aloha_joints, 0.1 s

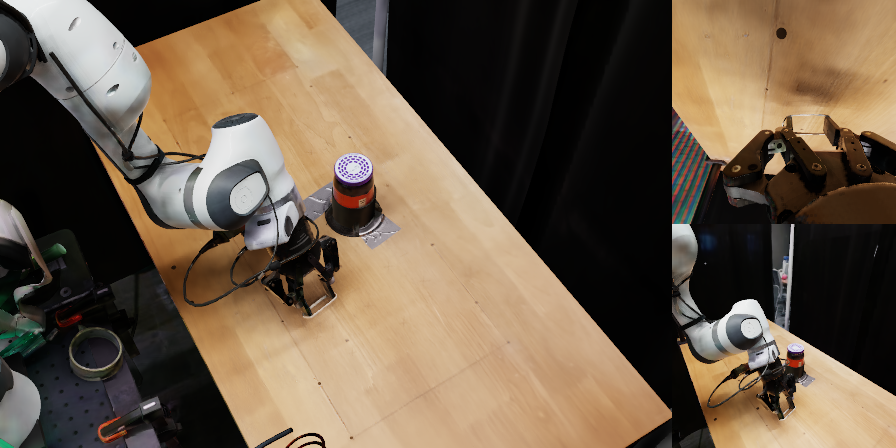R joints 52 34 -46 -135 -23 161 108, 521 -44 39, 12 -51 -85, 97 26 -2, 43. Camera 295 -613 1157, 24 51 -83, 90 -43 -1
[0.900, 0.602, -0.803, -2.358, -0.410, 2.811, 1.888, 0.51]

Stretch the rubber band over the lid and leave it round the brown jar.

[1.125, 0.798, -0.927, -2.313, -0.447, 2.728, 2.109, 0.52]
